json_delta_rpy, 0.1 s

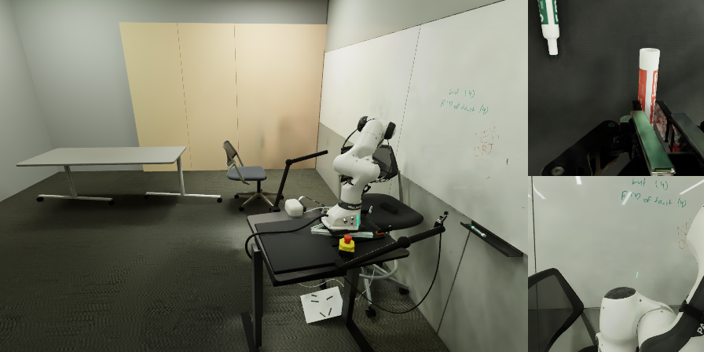R 372 445 -51, -1 0 -100, -74 67 0, 15. Camera -825 -1224 824, 23 91 -35, 97 -24 0

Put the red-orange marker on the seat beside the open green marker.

{"arm": {"position": {"x": -0.2, "y": 0.7, "z": -5.7}, "rotation": {"roll": -0.5, "pitch": 0.3, "yaw": 0.0}, "grip": 0.00}}
